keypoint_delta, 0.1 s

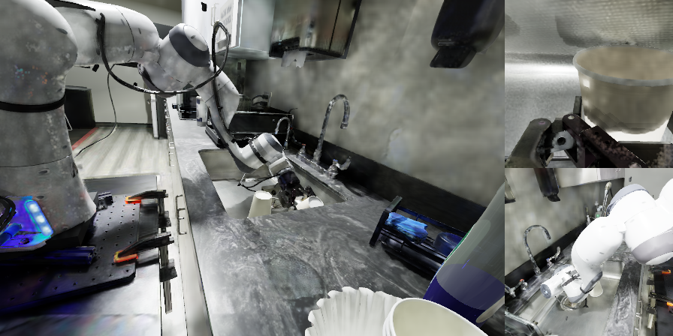R 229 385 568, 40 43 -81, 90 1 44, 76. Camera 299, 4 39 92, 99 -11 0

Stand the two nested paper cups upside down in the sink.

R487522522507497502498495499
